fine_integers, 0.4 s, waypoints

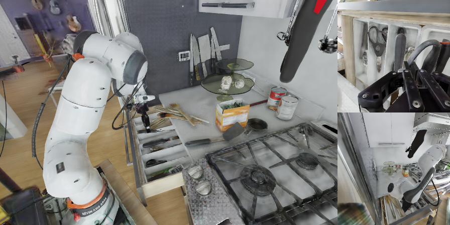R 388 204 -41, -23 -54 -81, 22 78 -58, 8. Camera 44 -478 590, 49 66 -57, 75 -65 -10
38776,20409,-4098,-4296,-28195,8889,797

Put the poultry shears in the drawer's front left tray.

39675,20916,-10224,-4737,-28214,9028,0
